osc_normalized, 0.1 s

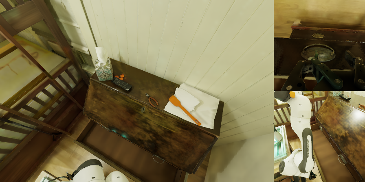R 237 -415 -169, 47 -4 -88, 3 100 -3, 68. Camera 425 -304 1021, 47 20 -86, 39 -92 0

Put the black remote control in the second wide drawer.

[0.053, 0.033, 0.164, 0.018, -0.013, 0.091, -0.96]
